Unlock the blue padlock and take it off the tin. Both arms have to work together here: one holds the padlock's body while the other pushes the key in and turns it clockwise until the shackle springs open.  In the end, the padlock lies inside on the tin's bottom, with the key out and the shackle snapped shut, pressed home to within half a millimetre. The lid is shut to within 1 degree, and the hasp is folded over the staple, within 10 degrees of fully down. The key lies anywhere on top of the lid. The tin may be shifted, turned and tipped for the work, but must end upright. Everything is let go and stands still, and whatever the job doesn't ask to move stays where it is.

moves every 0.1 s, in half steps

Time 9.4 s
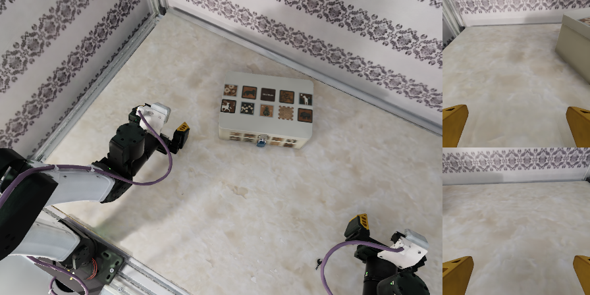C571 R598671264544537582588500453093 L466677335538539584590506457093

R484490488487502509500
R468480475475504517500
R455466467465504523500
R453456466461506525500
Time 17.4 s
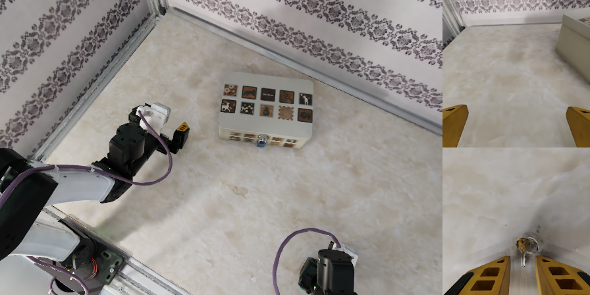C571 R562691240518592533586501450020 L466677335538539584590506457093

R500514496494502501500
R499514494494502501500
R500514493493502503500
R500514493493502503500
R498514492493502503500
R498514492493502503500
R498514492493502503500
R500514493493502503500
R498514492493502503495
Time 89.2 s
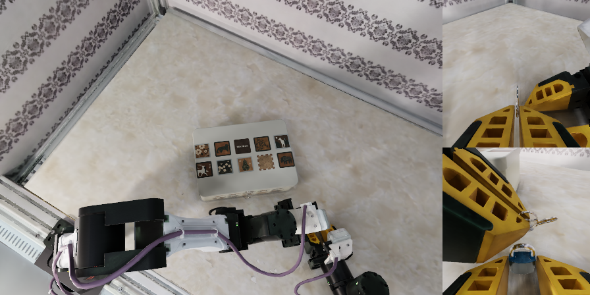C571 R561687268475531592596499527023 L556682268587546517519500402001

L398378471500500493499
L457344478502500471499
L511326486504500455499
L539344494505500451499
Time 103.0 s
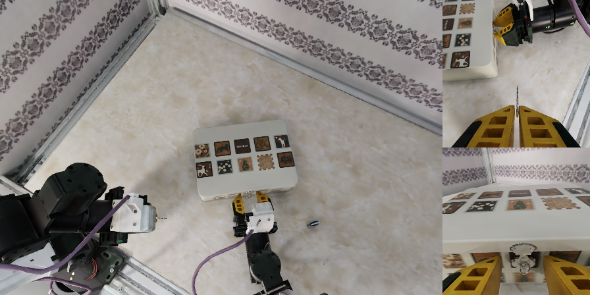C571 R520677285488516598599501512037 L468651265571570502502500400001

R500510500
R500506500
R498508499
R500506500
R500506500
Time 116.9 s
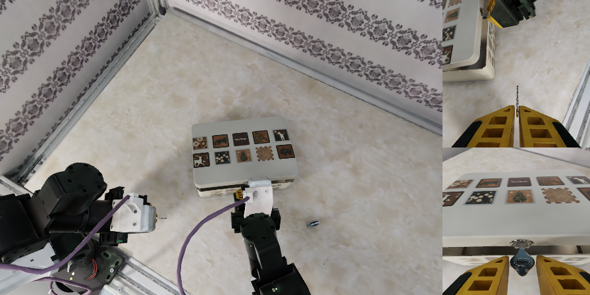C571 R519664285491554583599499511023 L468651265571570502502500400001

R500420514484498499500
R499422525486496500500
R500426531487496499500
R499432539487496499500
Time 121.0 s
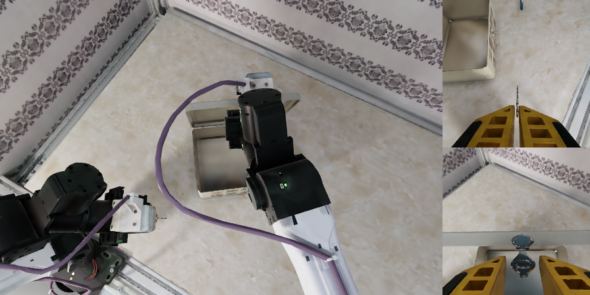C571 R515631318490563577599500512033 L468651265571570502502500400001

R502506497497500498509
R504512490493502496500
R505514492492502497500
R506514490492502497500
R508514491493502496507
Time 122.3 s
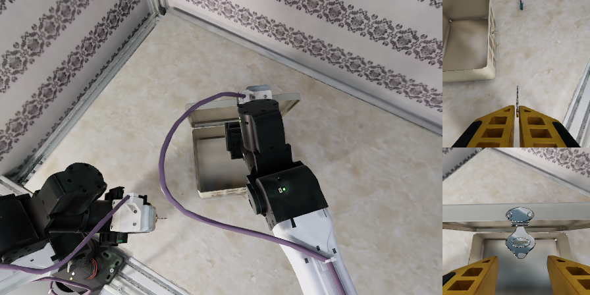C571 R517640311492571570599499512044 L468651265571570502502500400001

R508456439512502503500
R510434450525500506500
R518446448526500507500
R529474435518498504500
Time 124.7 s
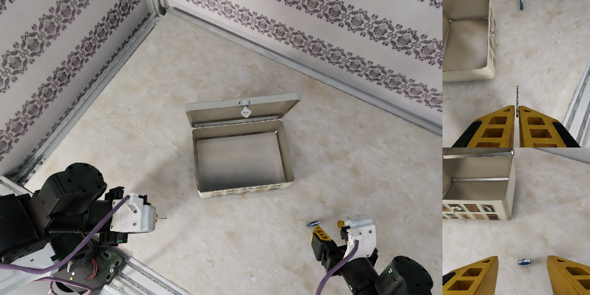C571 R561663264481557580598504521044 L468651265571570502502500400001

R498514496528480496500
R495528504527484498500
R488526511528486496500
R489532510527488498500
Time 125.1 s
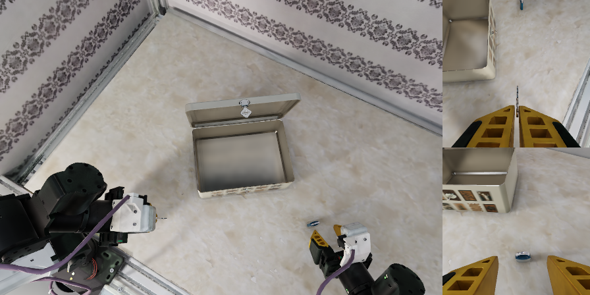C571 R562673263477553582597504524044 L468651265571570502502500400001

R492510509524490496500
R496494514526492495500
R495490516526492495500
R493504507522492499500
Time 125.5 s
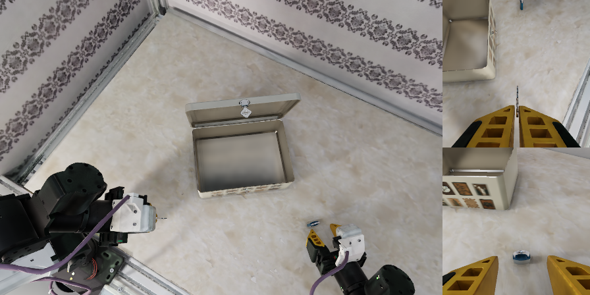C571 R562676264477549584597502525044 L468651265571570502502500400001

R491506504519494500500
R492496505519494500500
R492492505519494500500
R492492505516494501500
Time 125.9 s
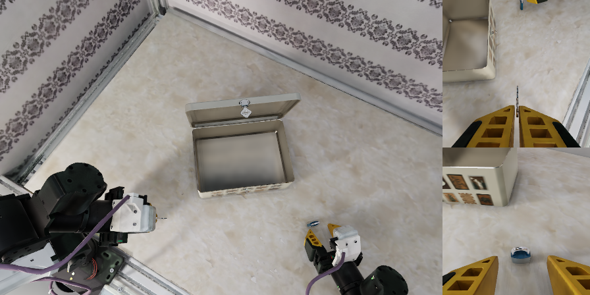C571 R562681265477547585597500526044 L468651265571570502502500400001

R490498501513494501500
R491496499513494501500
R489492498512494503500
R489488498512494503500
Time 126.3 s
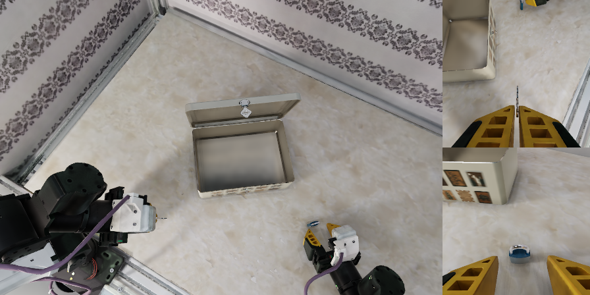C571 R562682265477545586596500526044 L468651265571570502502500400001

R489484498511494502500
R489486495510496504500
R490488494508496503500
R490490494508496503500
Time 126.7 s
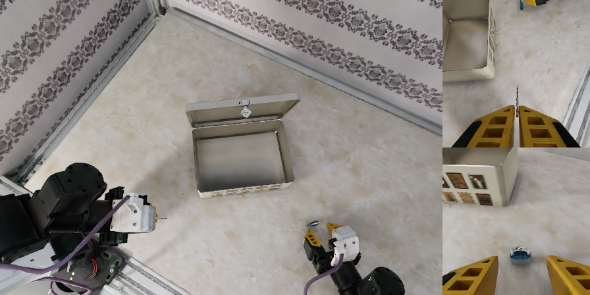C571 R562682265476544587596499527044 L468651265571570502502500400001

R490490496506496501500
R496490500506496501500
R497492501
R498496499
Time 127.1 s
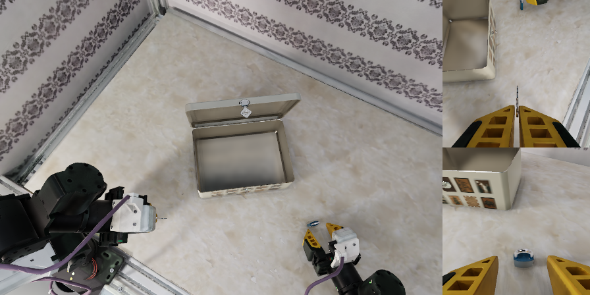C571 R561680265474541588596499528044 L468651265571570502502500400001

hold
hold
hold
hold
R500508504502502501500
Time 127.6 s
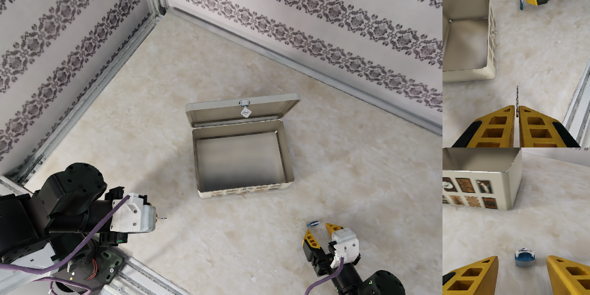C571 R561680265474540588596499529044 L468651265571570502502500400001

R501518510506504501500
R500524512508504503495
R501520513511504502495
R504504517514504500500
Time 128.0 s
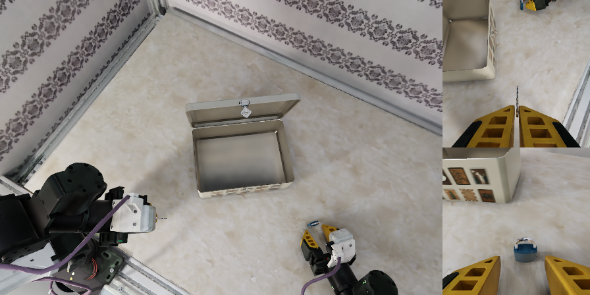C571 R561686265474539588596502527039 L468651265571570502502500400001

R504496519515504498500
R503498518515504498500
R501504517514504500500
R500502514511504497500
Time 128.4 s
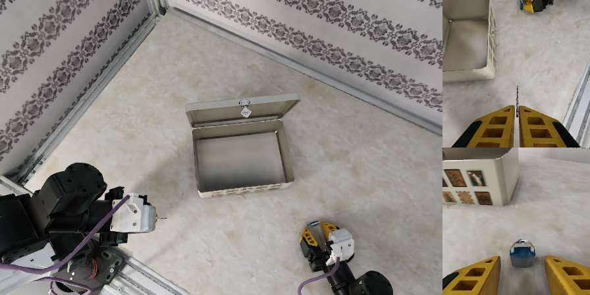C571 R561687266474535590596502526039 L468651265571570502502500400001

R503496511509504496500
R503488511508504495500
R505494508505504496500
R502502504
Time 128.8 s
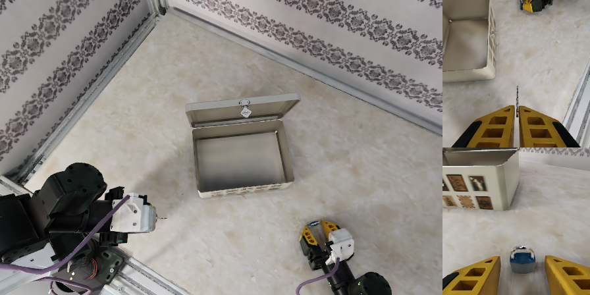C571 R561686267475531592596500527039 L468651265571570502502500400001

R502504504
R502506504
R503506502
R503504502
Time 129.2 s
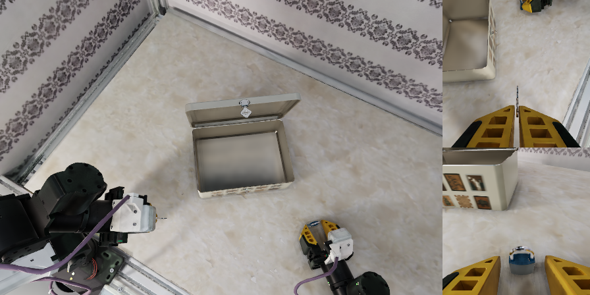C571 R561686268476531592597499525039 L468651265571570502502500400001

hold
hold
hold
hold
R500498500500500500495
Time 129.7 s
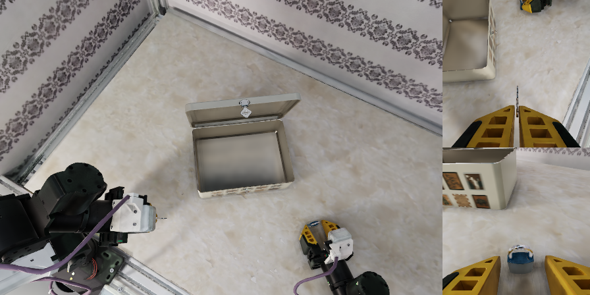C571 R561686268477532592597499525038 L468651265571570502502500400001

R500498500500500500495
R500498500500500500492
R500498500500500500492
R500498500500500500492
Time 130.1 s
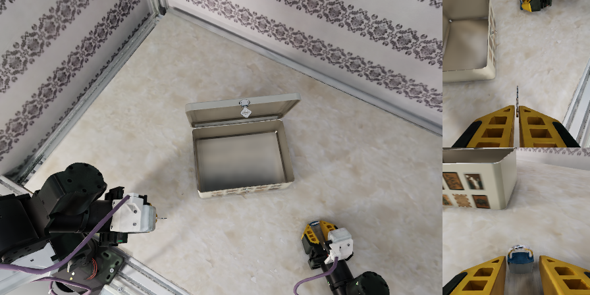C571 R561686268477532592597499525028 L468651265571570502502500400001

R500498500500500500492
R500498500500500500492
R500498500500500500492
R500498500500500500495
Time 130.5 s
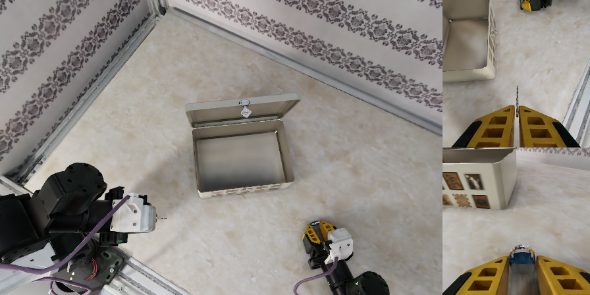C571 R561686268477532592597499525023 L468651265571570502502500400001

R500500500500500500495
R500500500500500500506
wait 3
R493458503497500501500
R485418505496502500500
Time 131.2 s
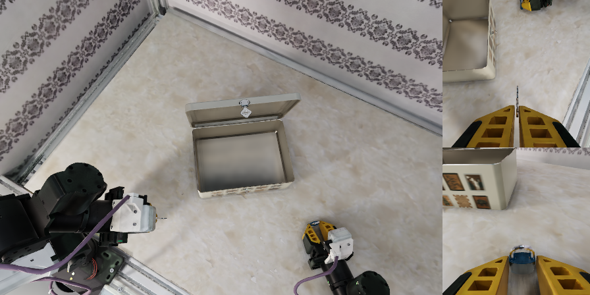C571 R561683268477531592597499525023 L468651265571570502502500400001

R461412513489504498500
R443446519477508500500
R435502521459512505500
R444522522452520505500
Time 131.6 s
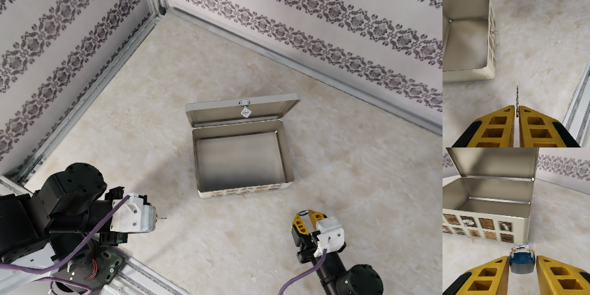C571 R548668272475534591596497528023 L468651265571570502502500400001

R451510521455524500500
R454494525462526497500
R478492520472524496500
R479490518473524495500
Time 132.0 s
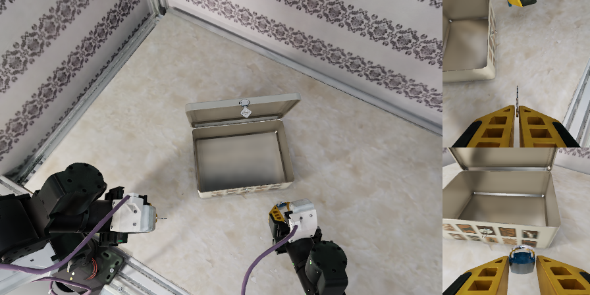C571 R537668276480548585597501523023 L468651265571570502502500400001

R471488520471522494500
R450472528473520495500
R465476523479516496500
R473500528473518495500
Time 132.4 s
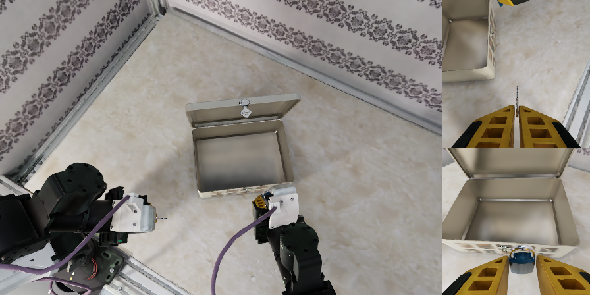C571 R528661280484555582598501518023 L468651265571570502502500400001

R473522532463518491500
R467520538465516492500
R466522547467510493500
R479534553465510492500
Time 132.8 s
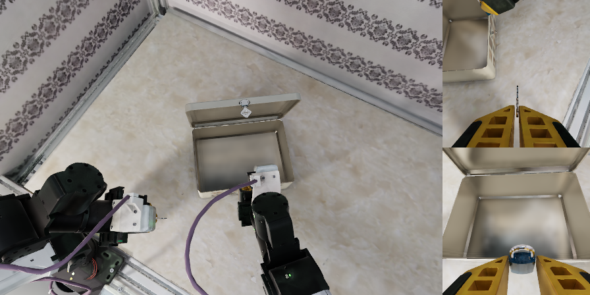C571 R521662288489566574599502514023 L468651265571570502502500400001

R489542547468508492500
R492556542463506491500
R495564539460504492500
R496570547458504492500
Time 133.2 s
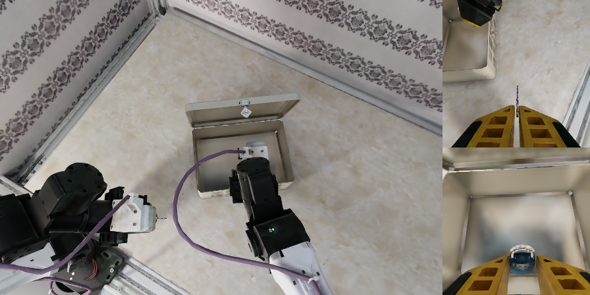C571 R518668298492577564599501511023 L468651265571570502502500400001

R502578542455502493500
R507564516464502494500
R512562507464502497500
R511558505466500498500
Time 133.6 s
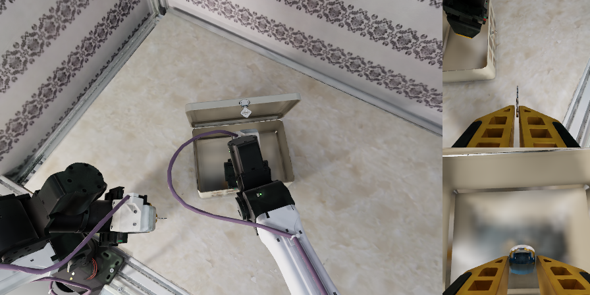C571 R516676304495585552599499511023 L468651265571570502502500400001

R507556516468500499500
R510550506473500497500
R510550495475500499500
R510546492478500498500
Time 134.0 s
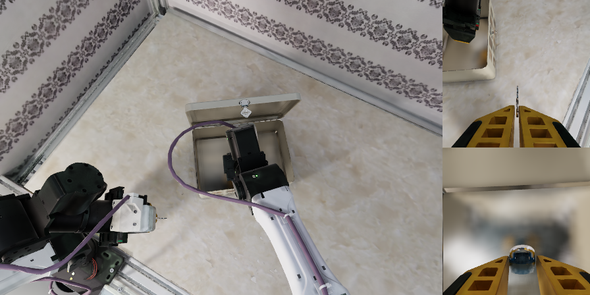C571 R516680306496589545599499510023 L468651265571570502502500400001

R510542499479500499500
R509542501481500500500
R511538497483500501500
R510538495484500499500
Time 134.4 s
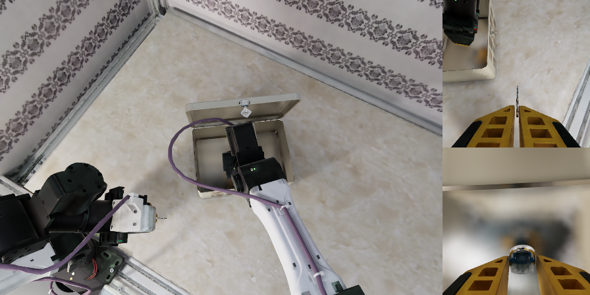C571 R516683307497591541599499510023 L468651265571570502502500400001

R510538495487500499500
R509538494488500500500
R509534494488500500500
R510532495490500501500
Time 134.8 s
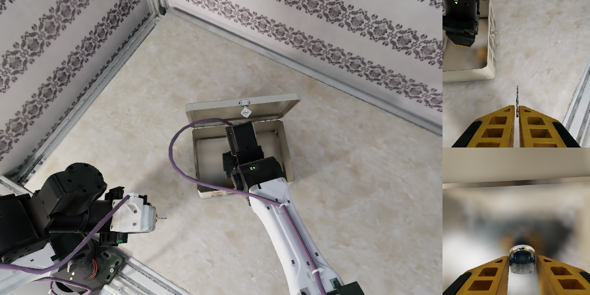C571 R516684307497591540599499510023 L468651265571570502502500400001

R510532495490500501500
R509530494490500501500
R509530494490500501500
R510530495490500501500
R510528495491500499500
R505516496494500499500
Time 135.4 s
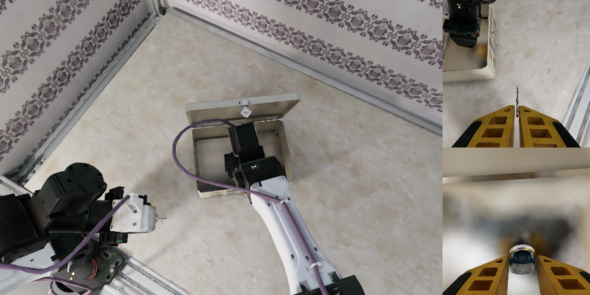C571 R517688307496592538600500510023 L468651265571570502502500400001

R502506497
R500506496
R500506496
R501506494
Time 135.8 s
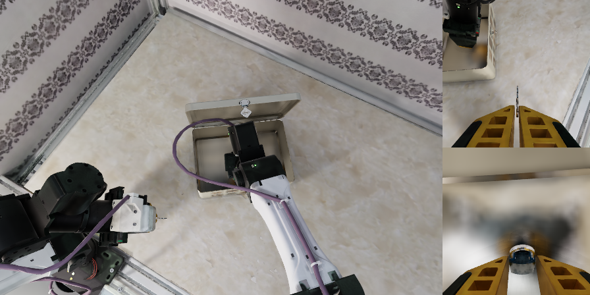C571 R517688307497593538600500510023 L468651265571570502502500400001

R501506494
R501506494
R500504496
R500504496
R500504496
R501504498
R501504498
R501504498
R499504497
R501504498
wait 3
R499504497
R499504497499500502520
R501504498499500502520
R501500498500500500512
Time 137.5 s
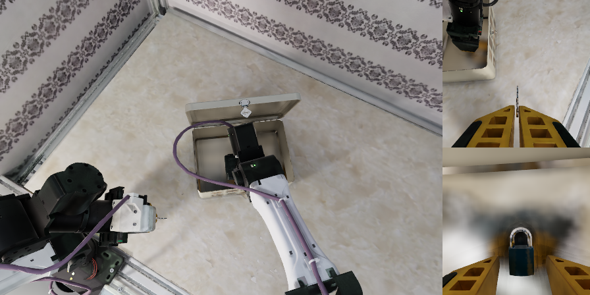C571 R518690306497594535600499510042 L468651265571570502502500400001

R498488503
R498484503
R500486504
R500486504
R498486503
R498486503
R500486504
R500488504
R500486504
R498488503
R500488504
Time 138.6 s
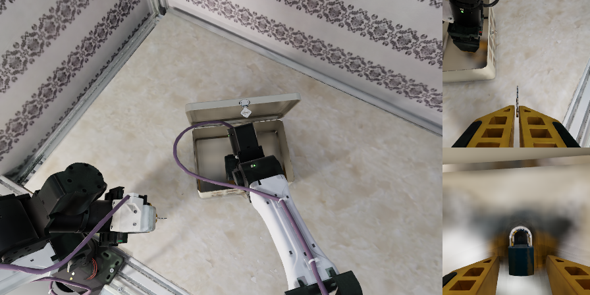C571 R518690306497594535600499510042 L468651265571570502502500400001

R500488504
R499488506
R499488506
R499488506
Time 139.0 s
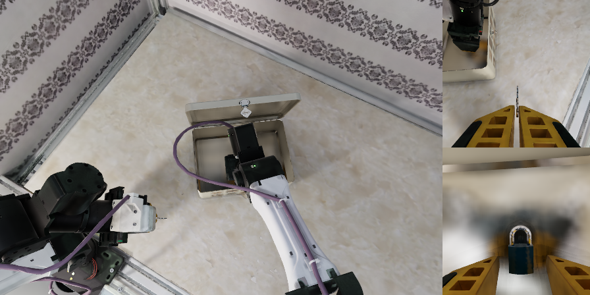C571 R518690306497594535600499510042 L468651265571570502502500400001

R499492506
R497494505
R498496503
R500496504
R500496504
R500496504
R498496503
R498496503
R500496504
R500496504
R500496504
R498498503
R499478502
R498462499
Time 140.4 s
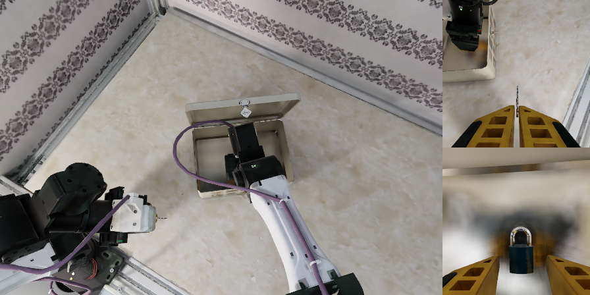C571 R518688307497593537600499510042 L468651265571570502502500400001

R501444494506500501500
R503436483509500501500
R505440473509500501500
R509454463510500499500
